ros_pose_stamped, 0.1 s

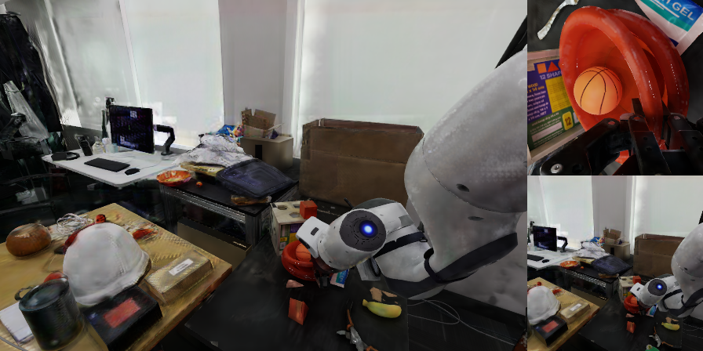R 620 65 80, 48 -40 -78, -60 50 -62, 16. Camera 325 528 564, 70 -62 -36, -66 -75 1
pose: {position: {x: 0.6198, y: 0.0647, z: 0.0799}, orientation: {x: -0.402, y: 0.854, z: -0.298, w: 0.141}}
gripper: {position: 0.0161}

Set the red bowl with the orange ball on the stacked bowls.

pose: {position: {x: 0.6213, y: 0.0657, z: 0.0807}, orientation: {x: -0.403, y: 0.856, z: -0.293, w: 0.136}}
gripper: {position: 0.0162}
